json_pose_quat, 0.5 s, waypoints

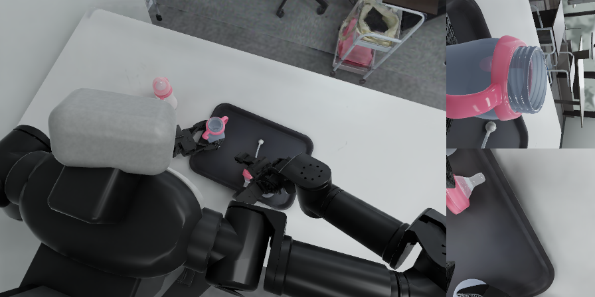R 224 -199 103, 12 38 -92, 50 77 38, 76. L 347 -69 46, 66 -69 -29, -72 -69 0, 58. Camera 30 -186 986, 27 9 -96, 32 -95 0
{"right": {"position": [0.224, -0.199, 0.103], "rotation": [0.006, 0.269, 0.941, 0.203], "gripper": 0.076}, "left": {"position": [0.347, -0.069, 0.046], "rotation": [0.235, 0.739, -0.317, 0.547], "gripper": 0.058}}

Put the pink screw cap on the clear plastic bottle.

{"right": {"position": [0.215, -0.220, 0.100], "rotation": [0.123, 0.053, 0.991, 0.012]}, "left": {"rotation": [0.234, 0.739, -0.317, 0.547], "gripper": 0.018}}
